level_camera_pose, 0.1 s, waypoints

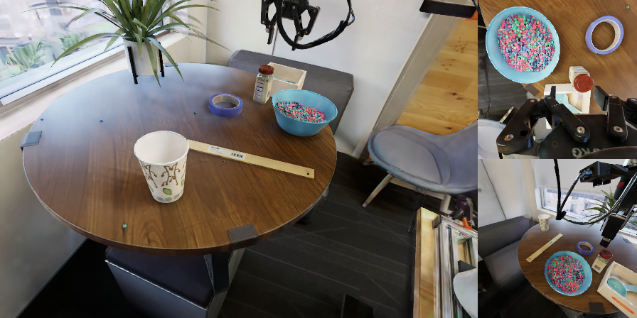R 134 207 696, -1 100 -1, -91 -1 41, 64. Camera 390, 7 66 74, 100 -10 0
R534552424499600499409499541064

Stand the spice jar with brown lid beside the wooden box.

R534553424499600500408499540064
